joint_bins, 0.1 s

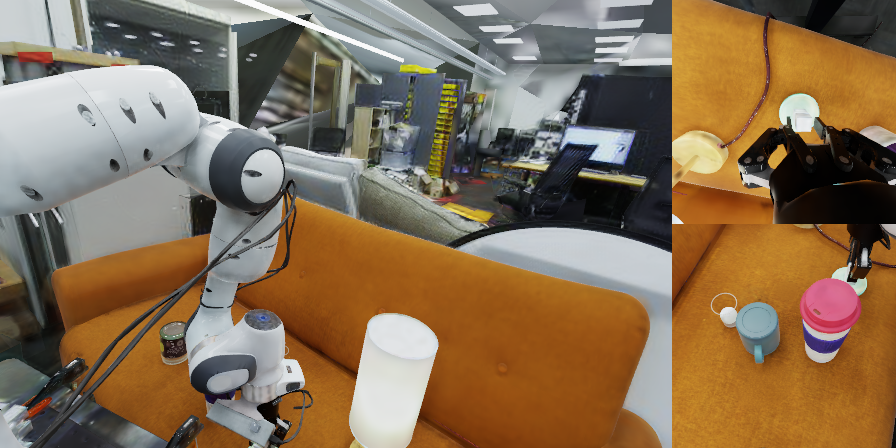R joints -18 72 6 -120 25 193 -41, 394 -117 49, 0 0 -100, 1 100 0, 46. Camera -60 -426 791, 88 34 -34, 38 -92 8

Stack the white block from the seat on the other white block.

128 120 128 121 129 127 128 133
